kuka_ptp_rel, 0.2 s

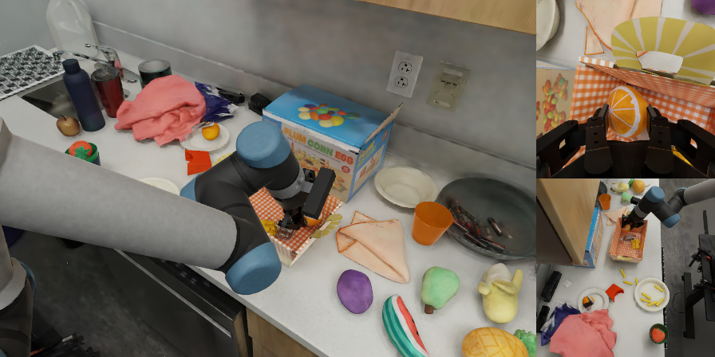R joints -212 -75 120 -161 -81 54, 588 -164 82, 44 -9 -89, -89 -12 -43, 38. Camera 105 -404 672, 60 43 -68, 58 -82 0

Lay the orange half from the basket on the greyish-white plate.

PTP_REL {A1 0.58, A2 -3.37, A3 -3.14, A4 6.84, A5 0.03, A6 -0.89}
GRIP(0.2)
